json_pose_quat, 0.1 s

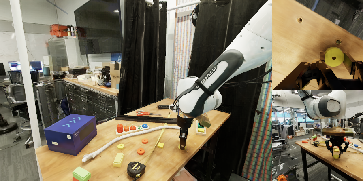R 401 -90 25, 1 0 -100, -44 90 0, 35. Camera 125 469 470, 71 -66 -25, -68 -73 -3
{"arm": {"position": [0.401, -0.090, 0.025], "rotation": [0.003, -0.228, 0.974, 0.001], "gripper": 0.035}}

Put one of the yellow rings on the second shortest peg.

{"arm": {"position": [0.415, -0.088, 0.079], "rotation": [-0.002, -0.245, 0.970, 0.002], "gripper": 0.021}}
